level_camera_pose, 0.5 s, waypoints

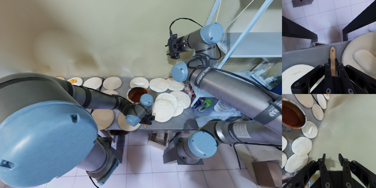R 179 327 643, -34 57 75, -24 -82 52, 50. L 33 755 320, 0 100 -1, -99 0 16, 19. Camera 771, -1 78 62, 100 1 0
R545582411466557575476418552050 L508689330500600499401500516019

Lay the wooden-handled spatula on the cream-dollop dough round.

R545582411466558575476418552050 L508689322500600500401500512000
